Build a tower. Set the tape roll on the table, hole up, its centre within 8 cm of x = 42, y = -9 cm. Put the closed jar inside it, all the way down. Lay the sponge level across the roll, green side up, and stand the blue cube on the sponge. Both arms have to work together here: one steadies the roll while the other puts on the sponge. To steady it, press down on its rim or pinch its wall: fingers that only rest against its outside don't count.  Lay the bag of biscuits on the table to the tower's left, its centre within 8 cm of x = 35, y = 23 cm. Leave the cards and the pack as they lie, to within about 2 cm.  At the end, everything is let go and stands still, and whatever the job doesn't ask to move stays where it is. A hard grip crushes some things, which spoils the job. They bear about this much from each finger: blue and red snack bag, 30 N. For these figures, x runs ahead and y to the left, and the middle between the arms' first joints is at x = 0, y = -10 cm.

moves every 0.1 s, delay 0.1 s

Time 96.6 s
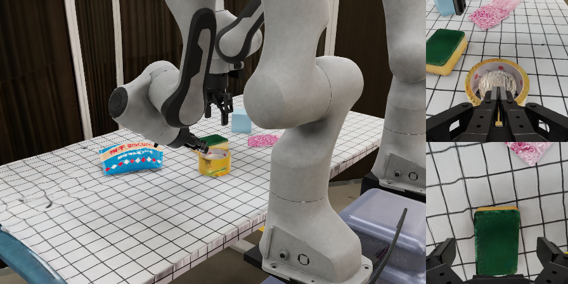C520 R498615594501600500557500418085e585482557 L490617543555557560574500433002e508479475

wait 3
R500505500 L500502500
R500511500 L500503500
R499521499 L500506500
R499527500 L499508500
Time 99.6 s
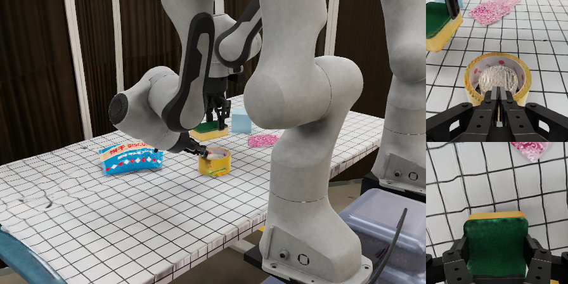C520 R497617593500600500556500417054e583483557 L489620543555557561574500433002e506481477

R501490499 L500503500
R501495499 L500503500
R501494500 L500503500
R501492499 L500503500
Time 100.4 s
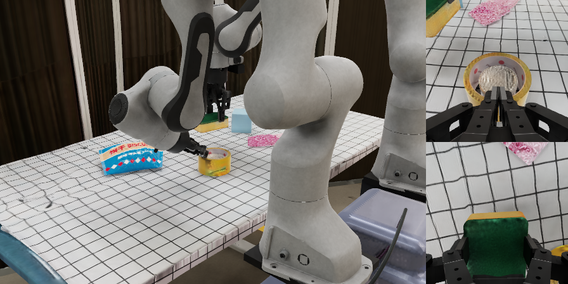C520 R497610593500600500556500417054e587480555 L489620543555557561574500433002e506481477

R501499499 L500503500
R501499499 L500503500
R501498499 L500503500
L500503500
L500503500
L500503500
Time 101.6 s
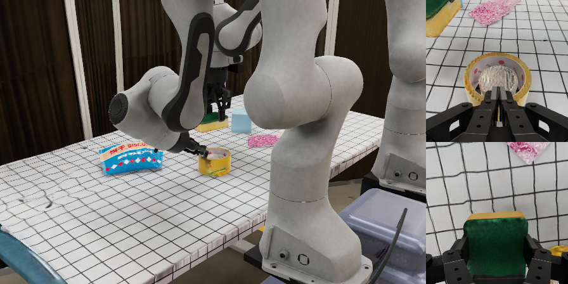C520 R497610591500600500563500422054e587480555 L489620543555557561574500433002e506481477

R499499488500483500490 L500503500
R499499487500482500490 L500503500
R499499487501482500490 L500503500
R499499487501482500490 L500503500
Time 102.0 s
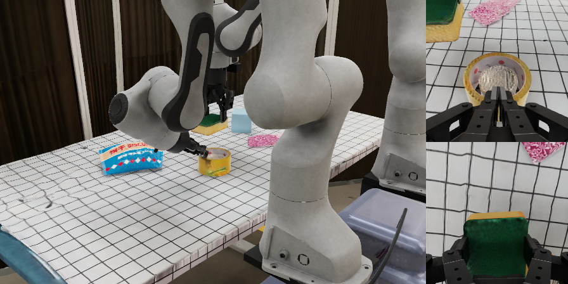C520 R497609586500600500581499442054e588479554 L489620543555557561574500433002e506481477

R499500488500481500490 L500503500
R498499488500481500490 L500503500
R498499488500482501490 L500503500
R498499486500482500490 L500503500
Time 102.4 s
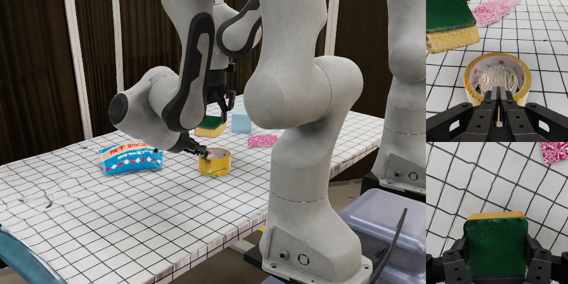C520 R496609580500600500595499468054e588479553 L489620543555557561574500433002e506481477

R499500487500482500490 L500503500
R498499488500482500490 L500503500
R499499488500482500490 L500503500
R499499487500482500490 L500503500
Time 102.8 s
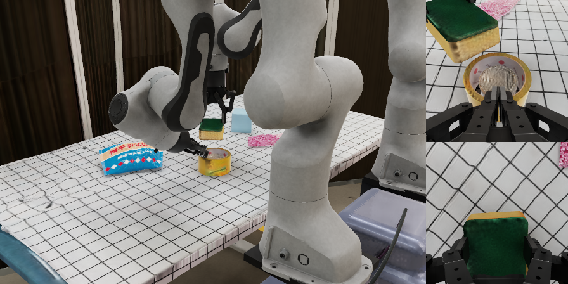C520 R495609574500600500600500495054e589478552 L489620543555557561574500433002e506481477

R499499487501482500490 L500503500
R499499487501481500490 L500503500
R499499487500481500490 L500503500
R498500487500482500490 L500503500
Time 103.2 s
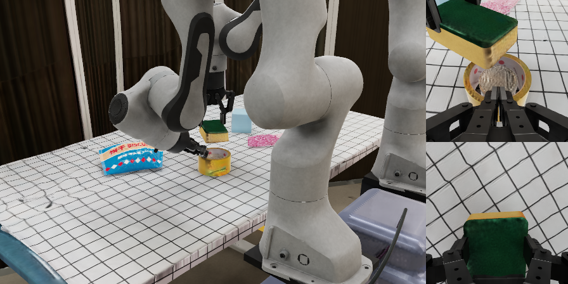C520 R495608568501600500597499524054e589478550 L489620543555557561574500433002e506481477

R498501488500482500490 L500503500
R498501487500482500490 L500503500
R498502487500482500490 L500503500
R498502488500482501490 L500503500
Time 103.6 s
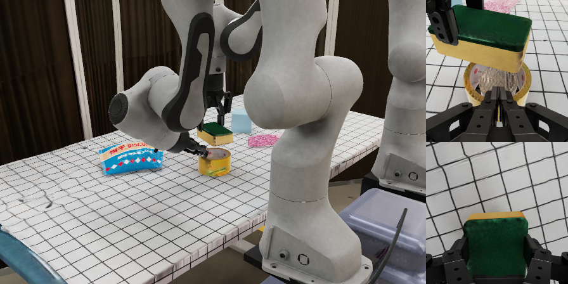C520 R494608562501600500586499551054e589478549 L489620543555557561574500433002e506481477

R498504489500483501490 L500503500
R498505489500484500490 L500503500
R498510492500488500490 L500503500
R497513495500493500490 L500503500
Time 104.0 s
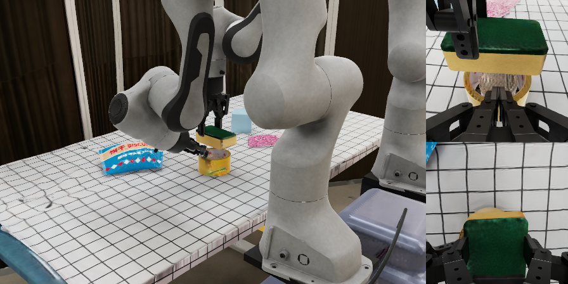C520 R493610557500600500571500570054e588478549 L489620543555557561574500433002e506481477

R498511499500496500490 L500503500
R498508500 L500503500
R498506501 L500503500
R499508501 L500503500
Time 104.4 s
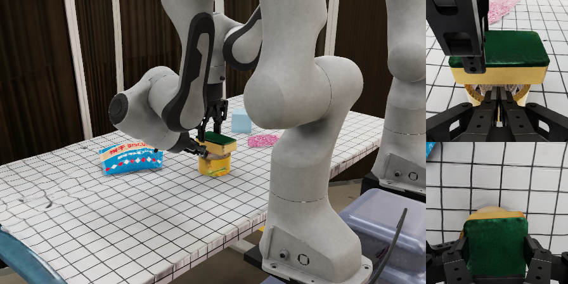C520 R493613556500600499567500574054e586479551 L489620543555557561574500433002e506481477

R499509501 L500503500
R498508500 L500503500
R498509500 L500503500
R498506500 L500503500
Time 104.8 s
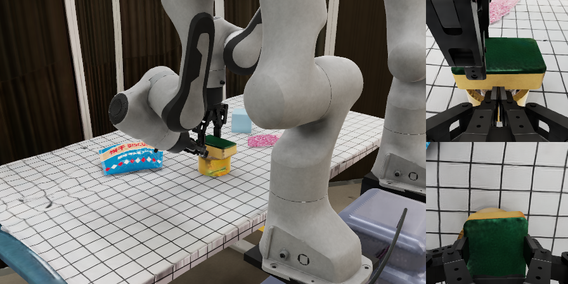C520 R493617556500600499567500574054e585480552 L489620543555557561574500433002e506481477

R499503501501500500524 L500503500
R499501501501500500524 L500503500
R499502501500500500524 L500503500
R499501501500500500517 L500503500
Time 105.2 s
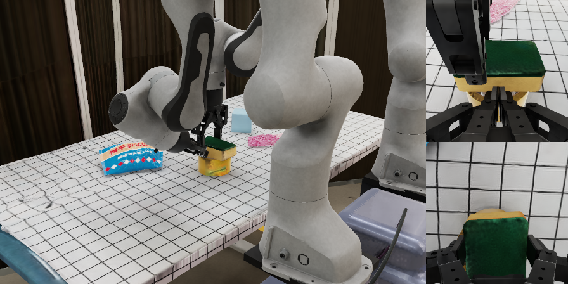C520 R493617556501600500567500574066e584481552 L489620543555557561574500433002e506481477

R499501500500500500508 L500503500
L500503500
L500503500
L500503500
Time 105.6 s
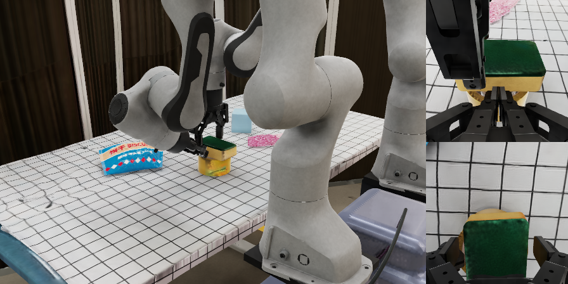C520 R493617556501600500567500574078e584481552 L489620543555557561574500433002e506481477

L500503500
L500503500
L500503500
L500503500
L500503500
L500503500
L500503500
L500503500
L500503500
L500503500
L500503500
L500503500
R500492501500500500507 L500503500
R500485502500501500507 L500503500
R503478506500502500500 L500501499
R505478509500503500500 L499500499
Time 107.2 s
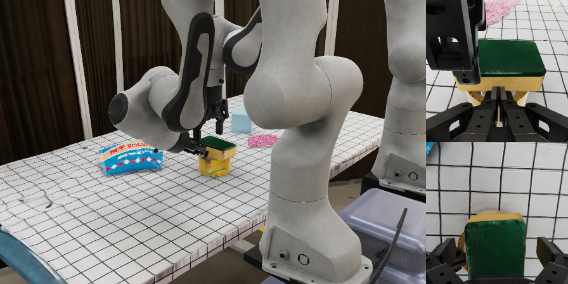C520 R493614557500600500568500573085e585480551 L489620543555557561574500433002e506480477

R509484517499505500500 L497495497
R510489521499507500500 L495491494
R512494526499508500500 L491484489
R512497527500509500500 L489481485
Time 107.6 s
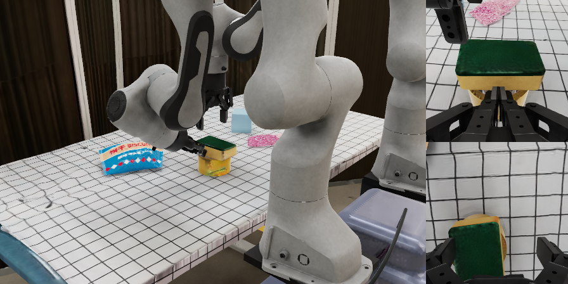C520 R496608565500600500574500567085e591477550 L488618542554558561574500433002e507479475

R512499527500509500500 L485480487498499500498
R511499528500509500500 L484482490497497500498
R511498527500509500500 L482485501494494501540
R512498528500509500500 L481489507491492501540
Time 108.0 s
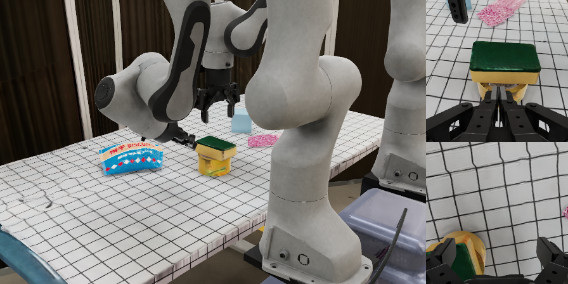C520 R500607577500600500583500556085e593477552 L481611538552560561577499436003e510476469

R512498527500510500500 L479493516488490502540
R511498527499510500500 L478495521487489503540
R511498527499509500500 L477496521487489503540
R511498527500509500500 L478496520487488502537
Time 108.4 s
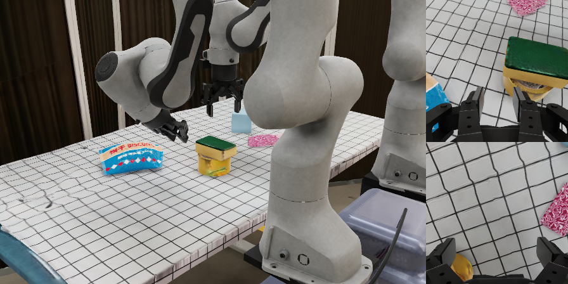C520 R505607589500600500590500543085e594476554 L471609544539572557587492451037e514475469

R511499527500509500500 L476496520487488502528
R510500527500509500500 L476498521486488503519
R510502528500509500500 L476498521486488503509
R510503528499509500500 L476499520486488503500
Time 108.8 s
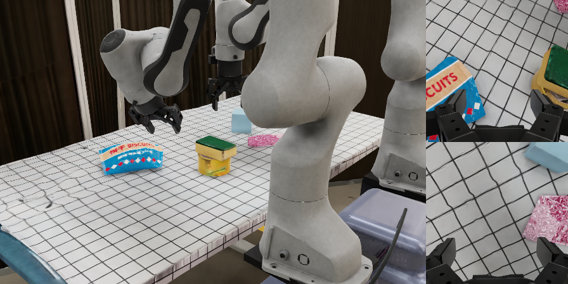C520 R509607601500600500596500529085e595477556 L461607553526583549595488470070e514476473

R510503528499509500500 L477501519487488502500
R509502528500509500500 L476504520486488502500
R509503527500509500500 L475506520486488503500
R509503527500509500500 L474505520486488503500
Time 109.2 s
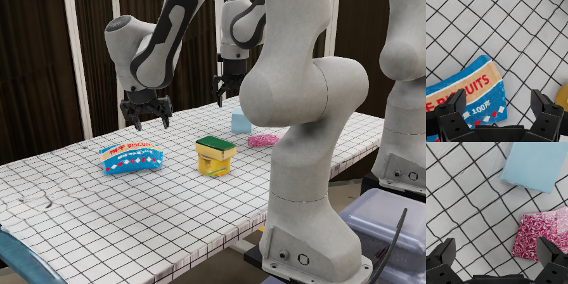C520 R514608614500600500599500515085e595478560 L451608562515592535599488491070e513480480

R510503529500510500500 L475505519486488503500
R510502528499510500500 L475505518486488503500
R509502524499508500500 L477504518487488503500
R507502520499506500500 L481503515489490502500
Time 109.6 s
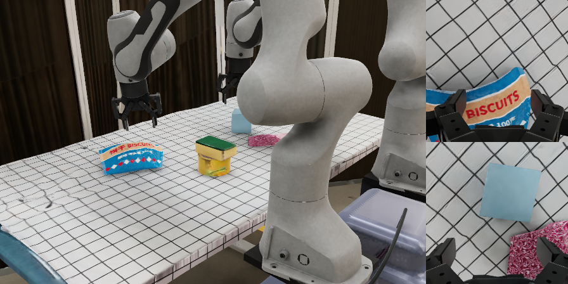C520 R518609626500600500600500501085e594480565 L441611570506598519599492511070e511486491

R505502516500505500500 L484502511491493501500
R502501508500503500500 L490500505495496501500
R502500507500503500500 L492500504496497501500
R503500507499503500500 L493500504495496501500
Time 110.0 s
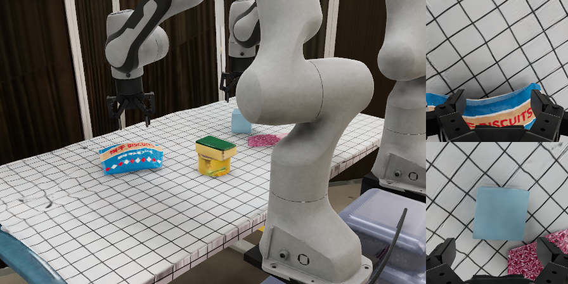C520 R520610632500600500600500494085e594481567 L436613575503600510598495521070e510493498

R504501510499503500500 L491500506495496501500
R502501508 L493500505496497501500
R501500505500502500500 L494500502496497501500
R502500505 L493499502496497501500
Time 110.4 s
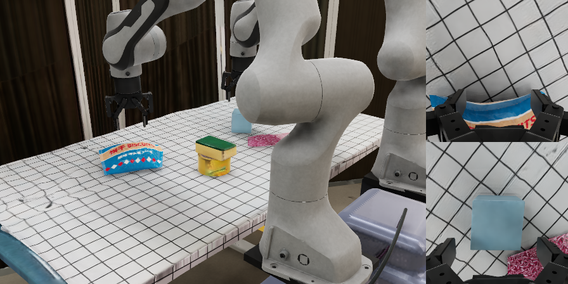C520 R521610635500600500600500490085e593482569 L434613577502600504597497526070e509496502

R503500506500502500500 L493499505496497501500
R503500506 L494499503497497501500
R501500502 L496499501
L498498499
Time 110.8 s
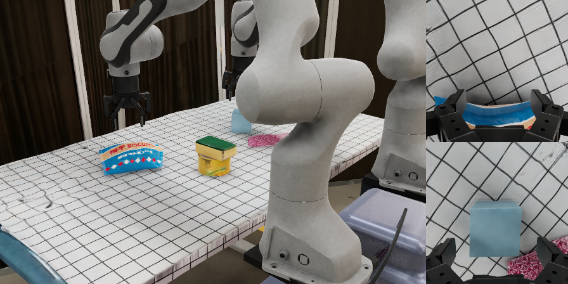C520 R522611637501600500599500488085e593482569 L432614579501600501596499529070e509499504

L499498498
L499498498
L499498498
L500498499
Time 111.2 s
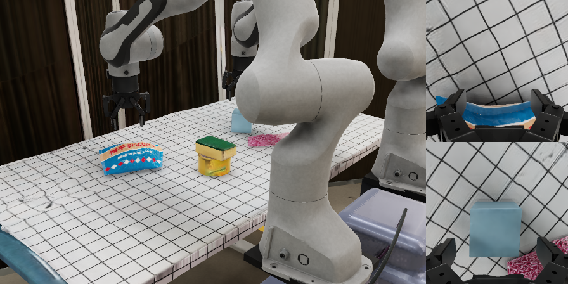C520 R522611637501600500599499488085e593482569 L431614578500600500596500530070e509499504

hold
hold
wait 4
R500505500500501500500
R499510499500502500500
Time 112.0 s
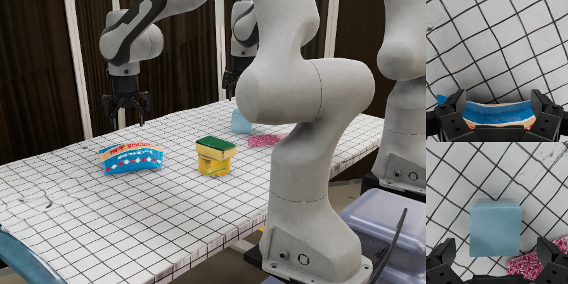C520 R522611637500600500599500488085e593483570 L431613578500600500595500530070e509499504

R498519500
R498525500500502500500
R499528500
R499528501
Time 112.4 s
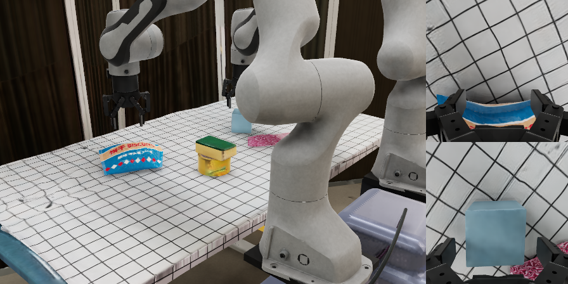C520 R522619636500600499599499485085e591485572 L432613578500600500595500530070e509499504

R499516502501500500460
R499504502501500500460
R499496502501500500460
R500498501501500500460
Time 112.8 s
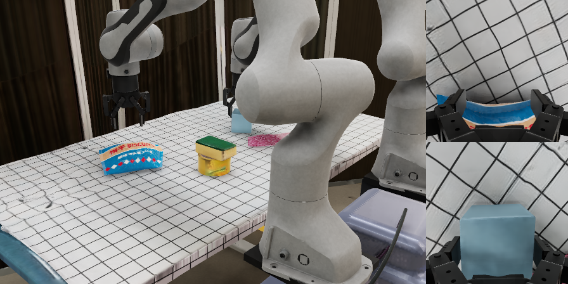C520 R522624637500600499599500485067e588488575 L432613578500600500595500530070e509499504

R501501500500500500460
R500501500500500500460
R500501500500500500460
hold
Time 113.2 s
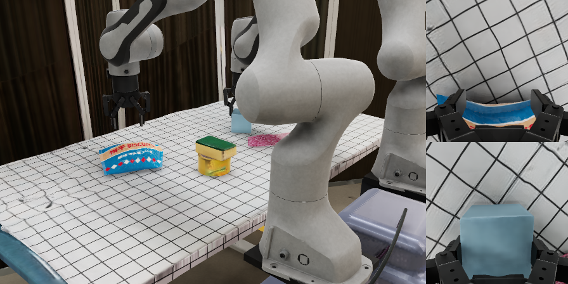C520 R522624637500600500599500485063e589487574 L432613578500600500595500530070e509499504

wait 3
R500491500
R500481500
R500463500
R501454499
R501453498
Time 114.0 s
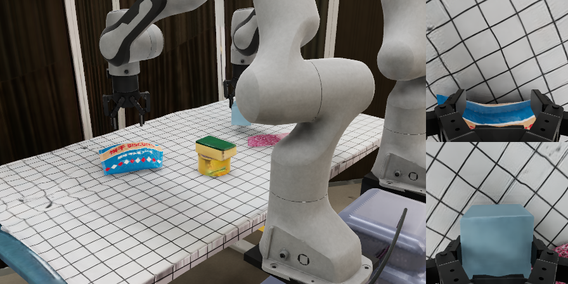C520 R522614637500600500599500485063e592484571 L432613578500600500595500530070e509499504

R500457498
R500468499
R500477499
R501490499
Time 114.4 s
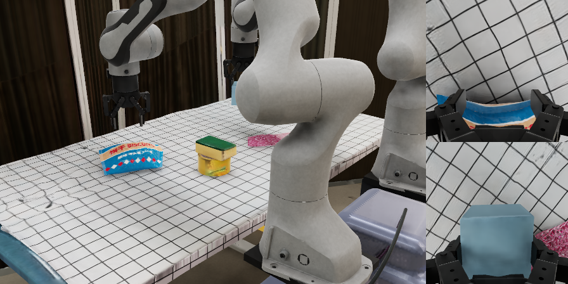C520 R522598637500600500599500485063e597479565 L432613578500600500595500530070e509499504

R500497500
R500499500
hold
hold
hold
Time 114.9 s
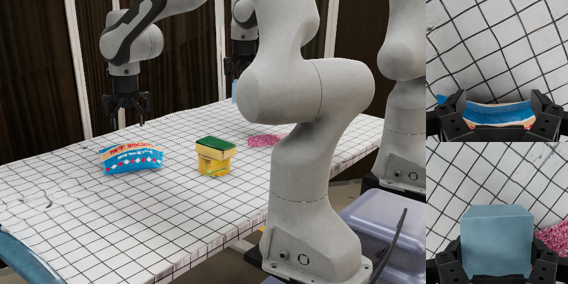C520 R522597637500600500599500485063e598478564 L432613578500600500595500530070e509499504

R499498494500501500490 L500506500
R497499488500502500490 L500512500
R495499479500504500490 L499521501
R493499474501505500490 L499526501
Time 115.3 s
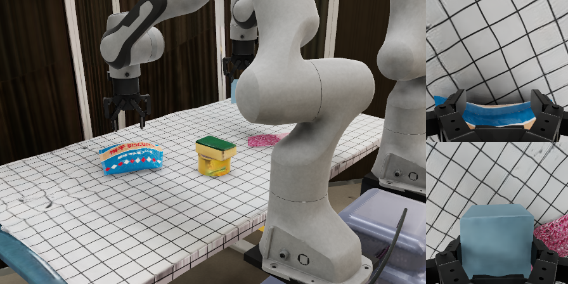C520 R521597634500600499599500483063e598478563 L432616578500600500595500530070e509500505

R492498470501506500490 L499530502
R492498469501506500490 L499531502
R493498469501506500490 L500528498
R493499469500506500490 L501523494
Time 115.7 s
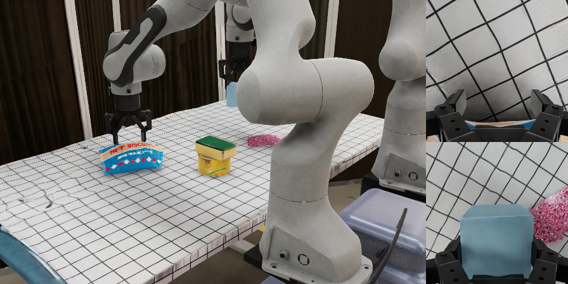C520 R517596621500600500597500474063e599476558 L432629578500600499595500530070e507505508

R492499469500506500490 L503514487
R491499469500506500490 L505509482
R492499469501506500490 L508504475
R493499468501506500490 L509501471
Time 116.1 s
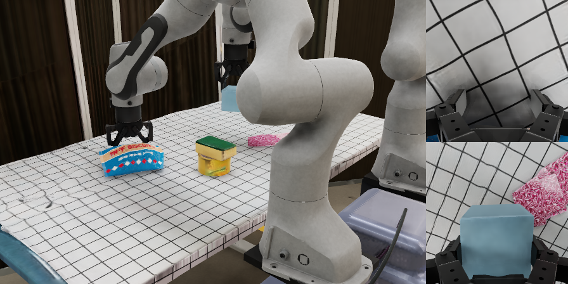C520 R513596608500600499594500466063e600474553 L434635571500600499595500530070e506505508

R493498469501506500490 L509499469
R492498469501506500490 L509500469
R491499469500506500490 L509500470
R492499469500506500490 L509500470
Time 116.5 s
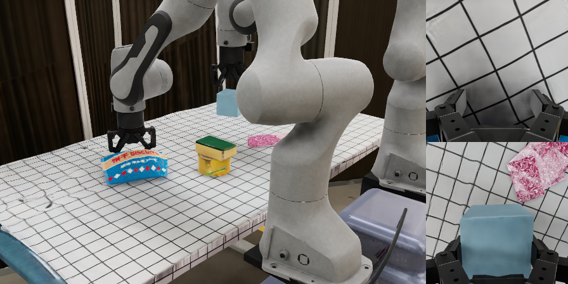C520 R509596594500600500591500458063e601473549 L437635559500600500595500530070e508498503

R492499470500507500490 L508499469
R492498469501507500490 L508500468
R492499468501506500490 L508500469
R492500469501506500490 L509500470
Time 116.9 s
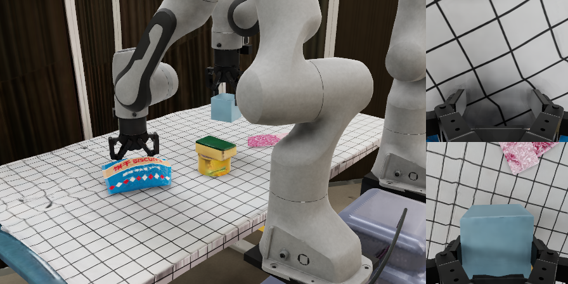C520 R505595581500600499586499449063e601473546 L441635545500600500595500530070e509492497

R493500470501506500490 L509499470
R492500470500506500490 L508499468
R492501469500506500490 L508500468
R492501470501506500490 L508500469
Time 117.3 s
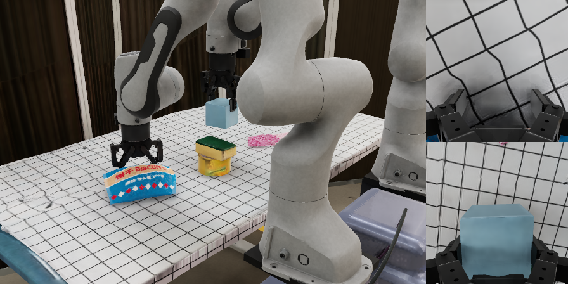C520 R502596567501600499581499442063e601473543 L445635532500600500595500530070e510487491

R491502470501506500490 L509500470
R491503472501506500490 L508499470
R494502485500503500490 L504499482
R497505492500502500490 L503500484
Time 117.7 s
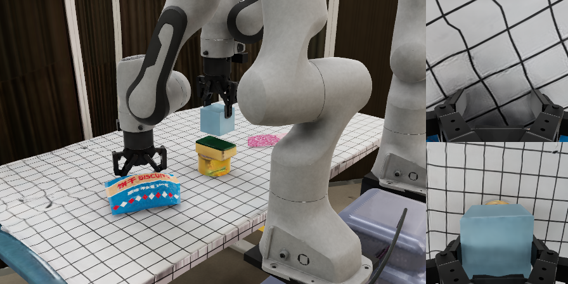C520 R498596555501600500576499435063e599473542 L448635520500600500595500530070e510483486

R497507494 L504500484
R496509490500502501490 L506500479
R497505494 L502499488
R500504499 L501500493
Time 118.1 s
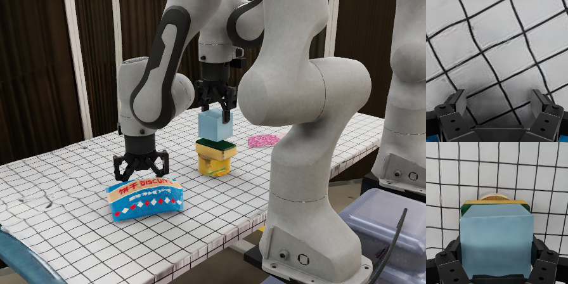C520 R497599552500600499575499433063e597474542 L450635513500600500595500530070e510482483

R500506501 L501501492
R500507500 L502501489
R499506500 L501499491
R500504500 L501499493
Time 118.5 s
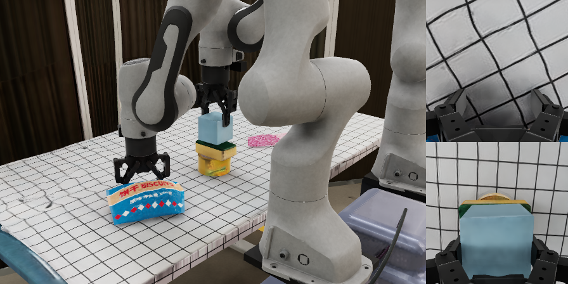C520 R497601552500600499575499433063e596474543 L451635510500600500595500530070e510481481

R500505500 L501500493
R500506499 L501500492
R499505499 L501500494
R499502500501500500522 L500500497
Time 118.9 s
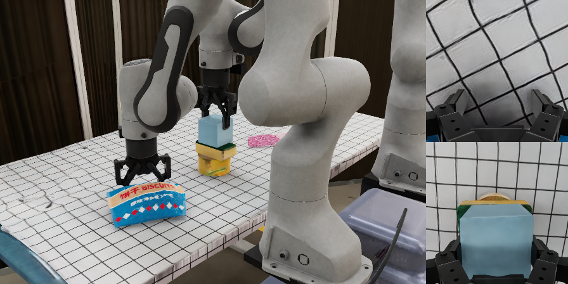C520 R497603551500600499575499433063e595474543 L452635507500600500595500530070e511480480

R499501501501500500522
R499500500501501500522
R500500500500501500515
R500500500500500500505
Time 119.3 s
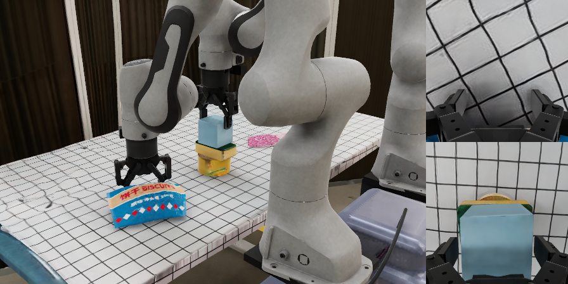C520 R497603551500600500574500433082e595474543 L452635507500600500595500530070e511480479

hold
hold
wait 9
R500493500 L499497504
R500487500 L497495508
